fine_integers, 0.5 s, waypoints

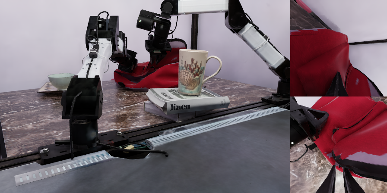R 394 -46 135, 53 -12 -84, -27 -96 -4, 19. L 566 -45 99, 52 -77 -37, 2 -42 91, 0. Camera -552 563 269, 83 -49 -25, -51 -86 -1
39354,-4636,13517,29421,-4295,8749,1913,56594,-4460,9887,19504,3673,5427,0

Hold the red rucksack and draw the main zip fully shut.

40174,-4865,10812,29163,-4162,8629,2027,56456,-4351,8647,19684,3809,5254,0
